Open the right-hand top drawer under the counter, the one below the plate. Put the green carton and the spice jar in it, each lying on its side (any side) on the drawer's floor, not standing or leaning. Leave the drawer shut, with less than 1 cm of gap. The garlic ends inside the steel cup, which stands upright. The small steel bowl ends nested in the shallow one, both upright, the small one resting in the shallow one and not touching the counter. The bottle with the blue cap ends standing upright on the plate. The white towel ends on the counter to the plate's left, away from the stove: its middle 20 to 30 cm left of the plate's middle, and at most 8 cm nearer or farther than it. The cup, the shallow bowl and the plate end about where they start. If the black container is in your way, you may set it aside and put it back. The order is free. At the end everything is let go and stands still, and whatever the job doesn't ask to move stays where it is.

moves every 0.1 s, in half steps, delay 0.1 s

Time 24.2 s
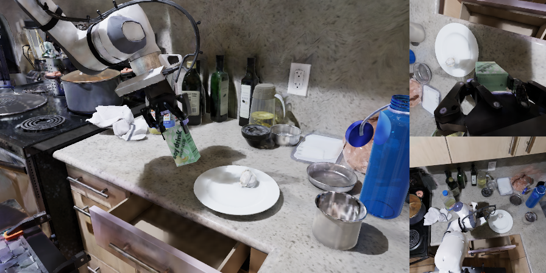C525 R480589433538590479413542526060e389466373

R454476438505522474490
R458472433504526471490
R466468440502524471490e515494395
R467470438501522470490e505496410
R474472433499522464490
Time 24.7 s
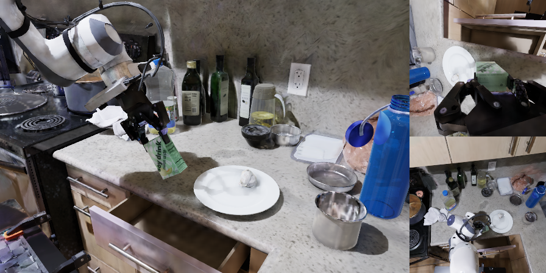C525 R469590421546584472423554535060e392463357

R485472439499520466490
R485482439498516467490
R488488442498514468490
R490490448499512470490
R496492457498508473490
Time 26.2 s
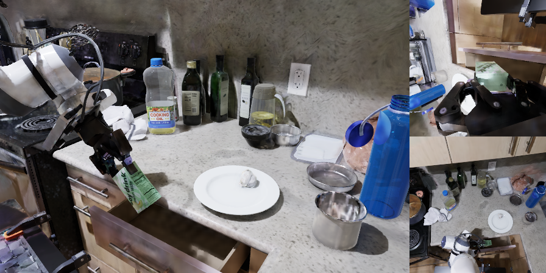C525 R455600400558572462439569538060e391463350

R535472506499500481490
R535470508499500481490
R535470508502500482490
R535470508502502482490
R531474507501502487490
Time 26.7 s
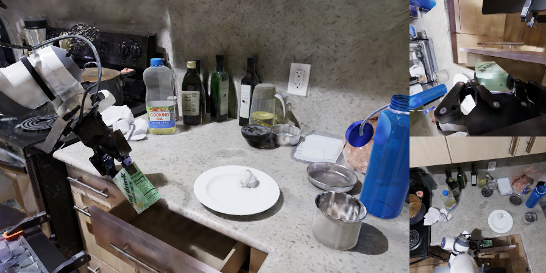C525 R457599399561570462442572538060e391463350

R524480508501502491490
R516486507
R509494505
hold
hold
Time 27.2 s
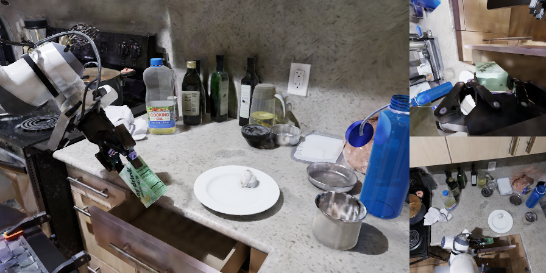C525 R460596400563567462445574539060e391463351

hold
hold
hold
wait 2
R515522490
R534542478
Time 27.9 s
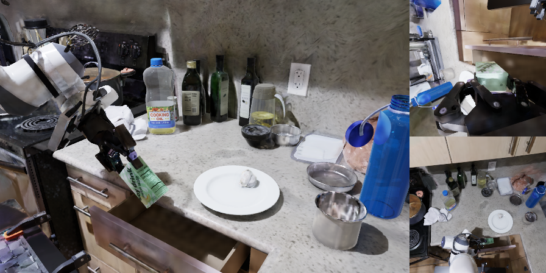C525 R460597400563567461445574538060e391463353

R550562468
R559574460
R550562468
R552562469
R555564470
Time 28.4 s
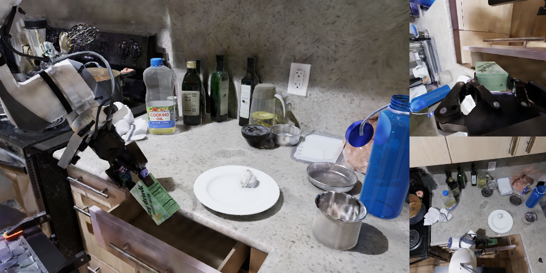C525 R468607394563567462445574539060e391464365

R552558473
R556562467
R560566466
R556562467
R559566464
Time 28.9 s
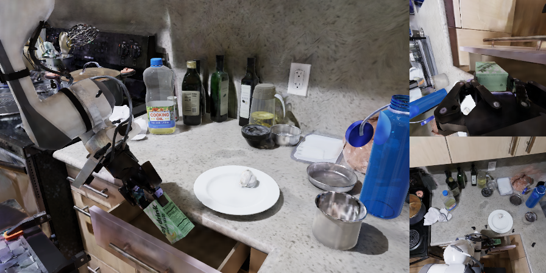C525 R477617389563567462445574539060e393470384

R557566465
R552564469
R539548478
R533542485
R528536489
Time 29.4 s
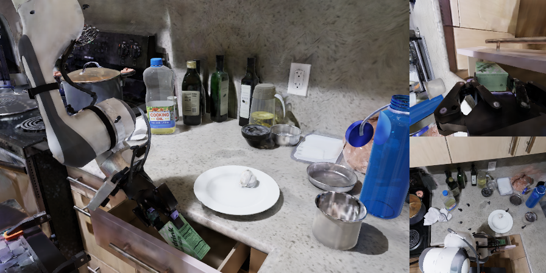C525 R485627383564566461445575537060e398480399

R526532490
R523528489e531526514
R520522490e529520508
R516518492
R514516492
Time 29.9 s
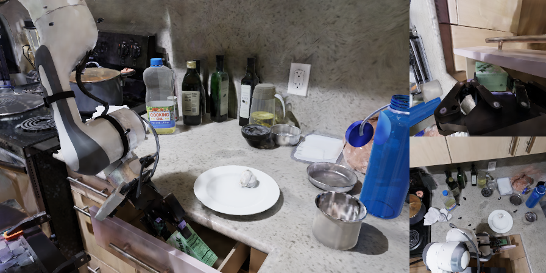C525 R489632381564566461445575537060e402486404

R514514492
R512516491
R510512492
R507508495
R503504497
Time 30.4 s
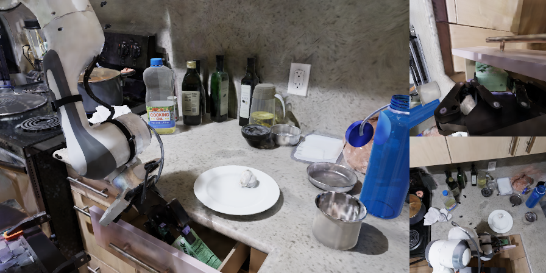C525 R491634380564566461445575537060e405488405

hold
hold
hold
hold
hold
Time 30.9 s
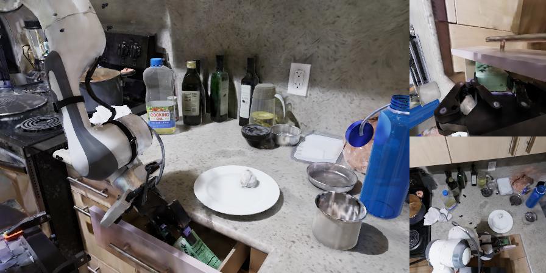C525 R491634380564566461445575537060e405489405

hold
R499498498503502503528
R499498498503502503528
R499498498503502503528
R497498497503500501521
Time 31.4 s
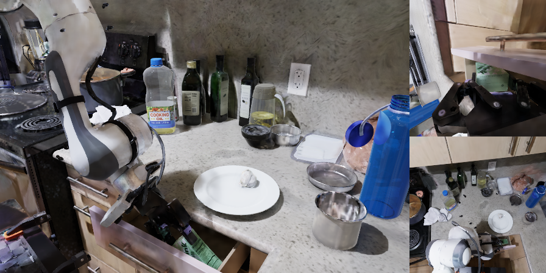C525 R491635380564567461445575538077e405489405

R497498497501500502512
R497498497
R497496499
R497496499
R497496499
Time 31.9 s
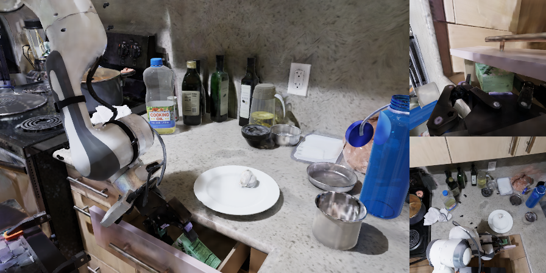C525 R491635380563567462445574538088e405488405

R497496499
R497496499
R497496499
R497496499
R480490510
R463486521
R456460526
R456436524
R465398516
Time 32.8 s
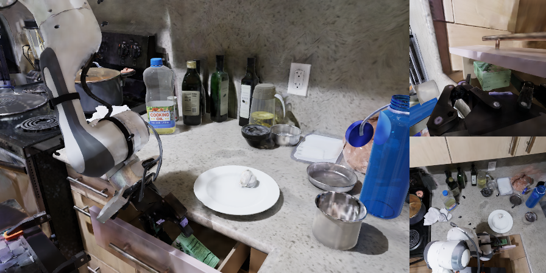C525 R488631384563568463444574538088e401484400

R469374508
R474356499
R471350496503504503500e474386237
R478366504506504510500
R488380513511504517500
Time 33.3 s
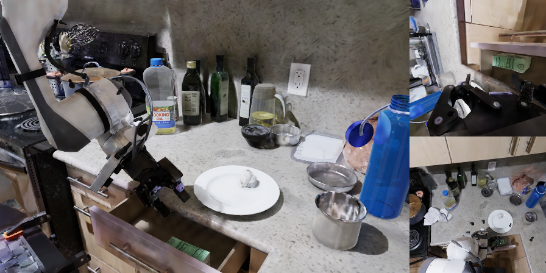C525 R487608386565565461446576536088e394469378

R516410530517502526500
R539436539516500530500
R540460530511500523500
R558480538511500523500
R570496548512498525500
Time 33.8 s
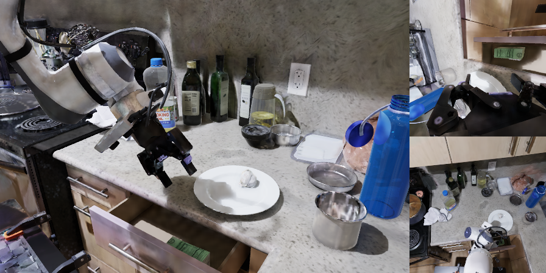C525 R490596392553579469434561543088e394464357

R577502549512498525500
R593504551509498524494
R600508553509496522494
R594512553506496521495
R594518558507496523500
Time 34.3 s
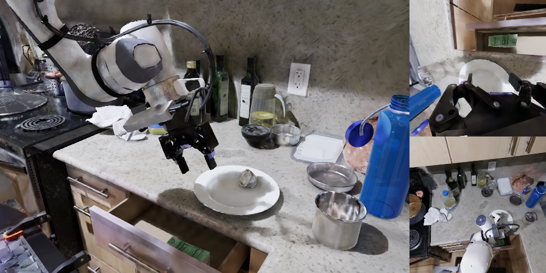C525 R502594400536592481423540549082e397466367

R593524562508496525500
R585526559506496526500
R584528561507496529500
R579532566509496533500
R573532566509496533500
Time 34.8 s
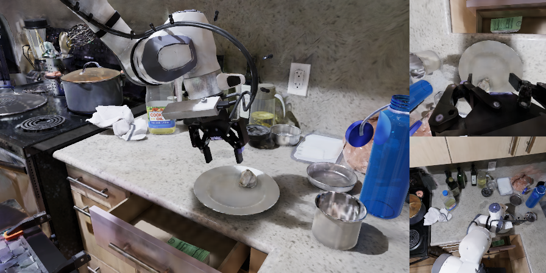C525 R516594408522597490417523550082e406472378

R556534555506496526500
R546538553506498521495
R538540552506498521495
R533538551506498521500
R532536548505498519500
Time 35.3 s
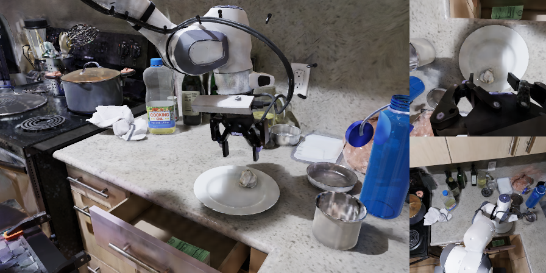C525 R525594414511599495414512549077e415478383

R526536545505500517500
R521536541507500517500
R516536541506500515500
R515536539506500515500
R513536540506500515500
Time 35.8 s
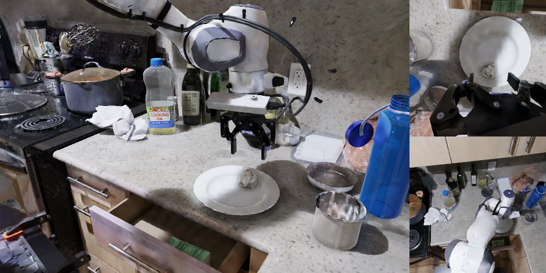C525 R529594416506600497413507549077e420482384

R511536539506500515500
R505536535505500513500
R502536532504500511500
R496536529504500509500
R495536530504500509500
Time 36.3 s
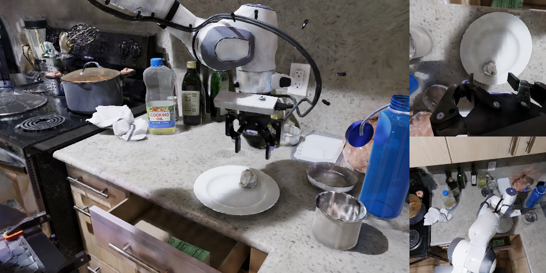C525 R532594417503600499413503548077e423485385

R492534529504500509500
R496530523501500508500
R501522514
R502510506
hold
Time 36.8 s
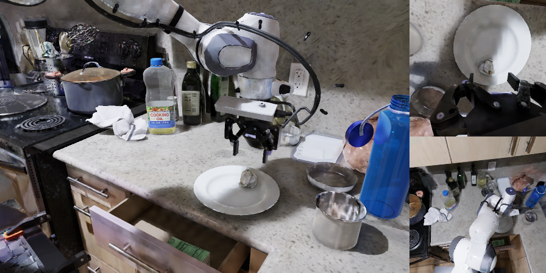C525 R531599421499600500412499548077e425488387

R500494500
R497494499
R496496500
R495498498
R495498498
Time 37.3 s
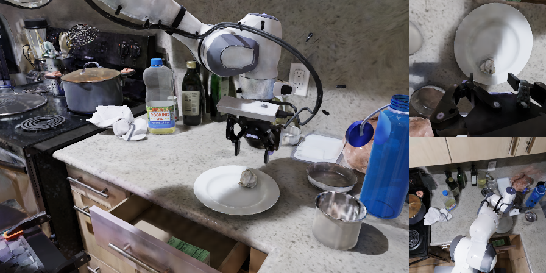C525 R531599421499600500412499548077e426489387

R495498498
R495498498
R495498498
R495498498
R495498498
R495498498
R495498498
R495498498
R495498498
R496498500
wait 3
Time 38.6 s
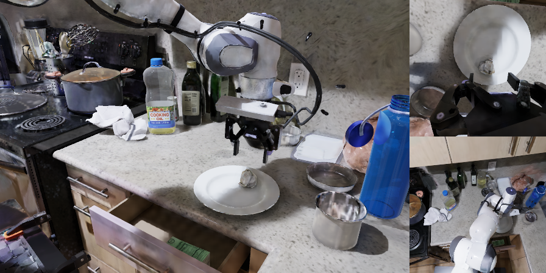C525 R530598421498600500413499548077e425488387

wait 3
R502526499
R500546496
R503546497
R507554497
R513556499
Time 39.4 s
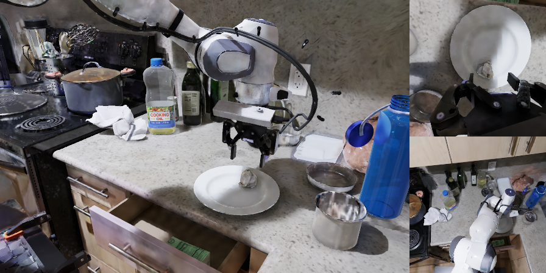C525 R528603420498600499412498548077e426489387

R515556500
R516546502
R518540502
R518534502
R519534503
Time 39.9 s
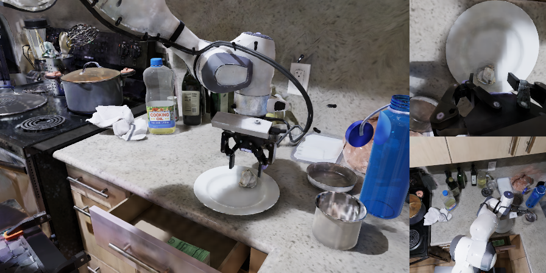C525 R528609420498600498412499548077e427491388

R519534503
R519536503
R517536504
R516532502
R516524502
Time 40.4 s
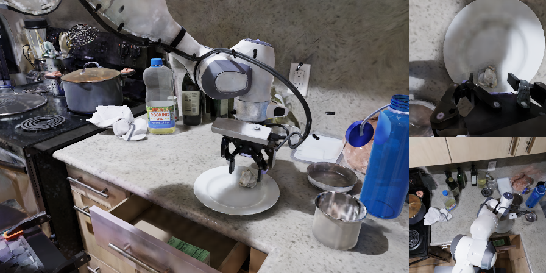C525 R528613420498600498413499549077e428492389

R518518502
R519516503
R519514503
R517514504
R516514502
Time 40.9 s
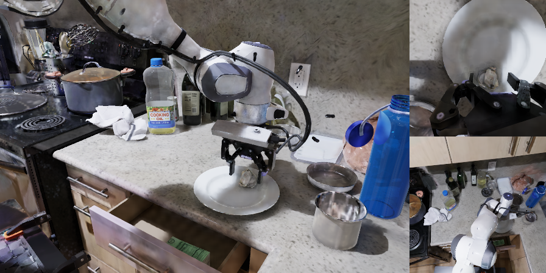C525 R529614420498600499413499549077e429493389

R514510503
R510504505
R509500505
R506498504
hold
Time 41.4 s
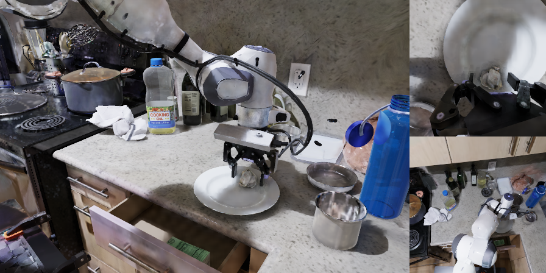C525 R530615420499600500412499548077e430494389

hold
hold
R497500497
R495500498
R496500500
R496500500
R496500500
R496498500
R496498500
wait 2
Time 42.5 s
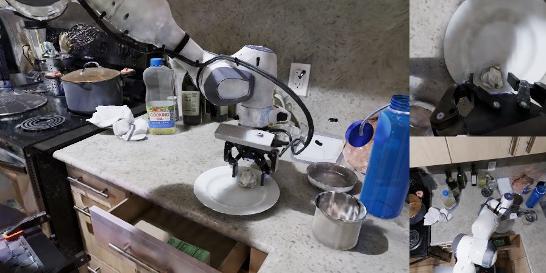C525 R530615420499600500412499548077e430494389

hold
R500498500500500500460
R500498500500500500460
R500498500500500500460
R500498500500500500460
R500498500500500500460
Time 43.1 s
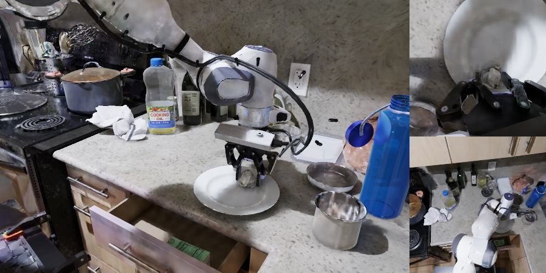C525 R530615420499600500412499548045e430494389

R500498500500500500460
R500498500500500500465
R500498500500500500467
R500498500500500500467
R500498500500500500467
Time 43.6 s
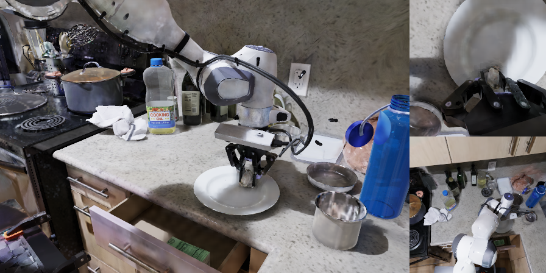C525 R530615420499600500412499548034e429494389

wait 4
R506462493
R512424487
R521396477501502497490
R528382463499504498490
R543394445500508496490
R557414431500514494490
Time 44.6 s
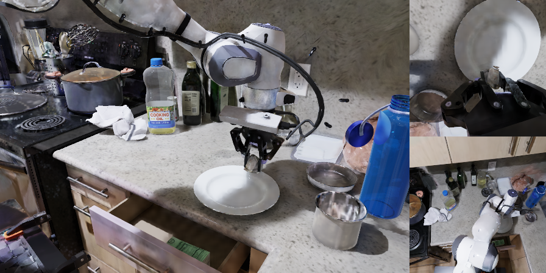C525 R534599419499600503414498550034e429490385

R566444421500518494490
R567468420502520493490
R570482425502522493490
R550494452500518496490
R555498459502520495490
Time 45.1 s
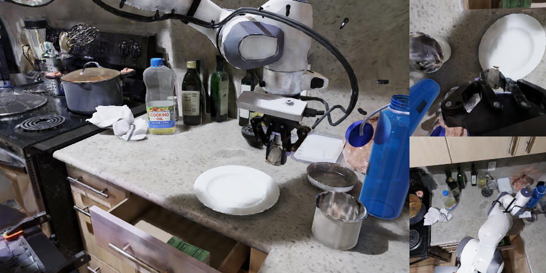C525 R546589404504600506419500559034e430489379

R563500458504522494490
R574500447506524493490
R564504455504520494490
R566506450502520495490
R571506451502520495490
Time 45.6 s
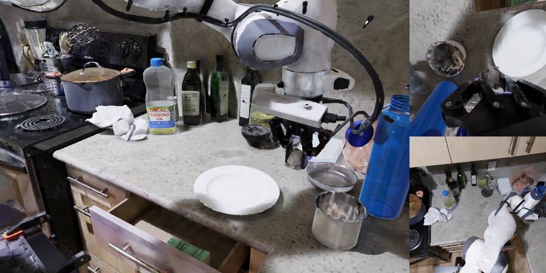C525 R555587395508599509426500568034e435491375

R578504446504522494490
R584510439504520494490
R584516439503518497490
R578522446503516497490
R564522466501512497490
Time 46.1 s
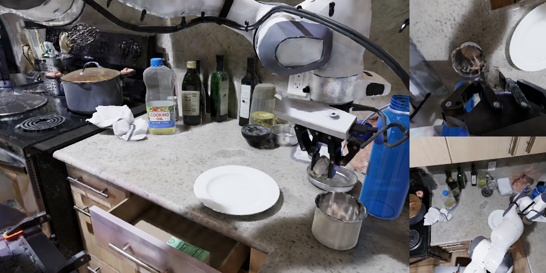C525 R566586383512599511434499575034e440497371

R555526476499508498490
R548526485
R544526487
R540524487
R536522488
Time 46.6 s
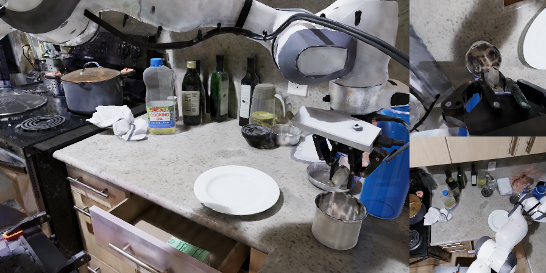C525 R573588378512599511435500576034e446504368

R532520489
R531520490
R529520491
R529520491
R524518495
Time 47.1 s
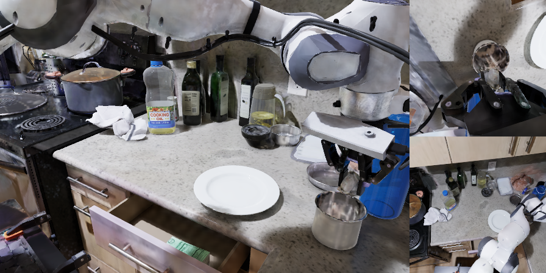C525 R576589375512599511435500576034e448508367

R519516499
R516514502
R513514506
R513512506
R510514505
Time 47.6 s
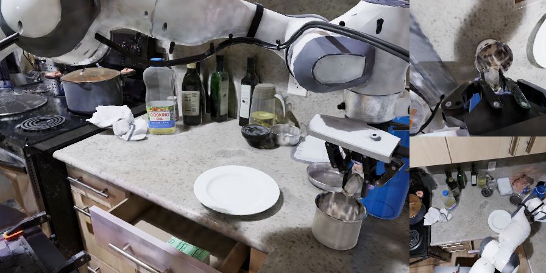C525 R577590375512599511435500576034e450511366

R510512503
R507510502
R504504500
hold
hold
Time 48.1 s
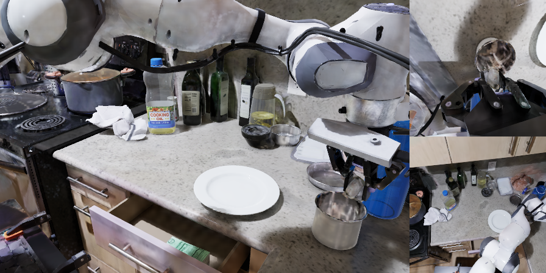C525 R578592375513599510436500577034e451513366

hold
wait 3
R484504498
R471506496
R460514496
R452516497
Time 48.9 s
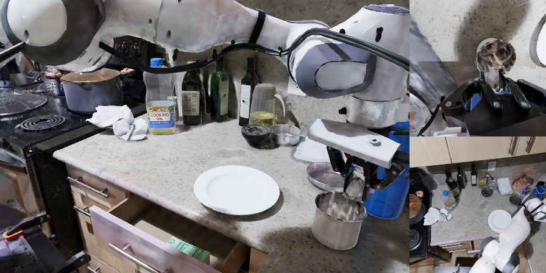C525 R578593374512599510437500578034e450512366

R452524499
R453530501
R461538500
R468540500
R474538499
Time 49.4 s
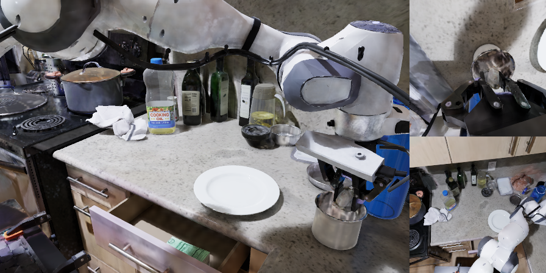C525 R573600374512599510438499578033e448509368

R480522499
R485518500
R487514501
R489516500
R489520500
